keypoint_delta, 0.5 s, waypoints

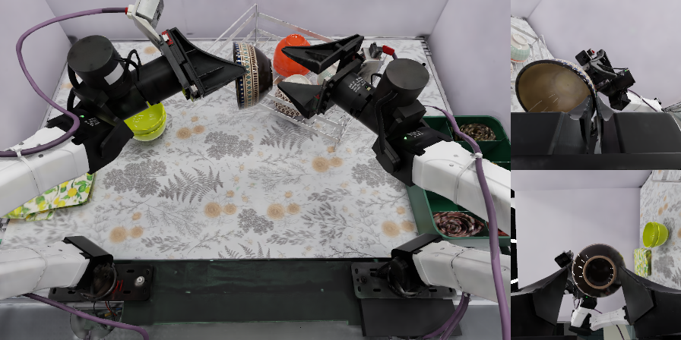R 58 399 434, -68 -3 73, -4 100 1, 73. L -30 361 393, 86 -13 49, 20 -80 -56, 6. Camera 706, 0 87 50, 100 0 0

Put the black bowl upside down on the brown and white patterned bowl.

R496506501497502500500511497 L500499499499505506501495500
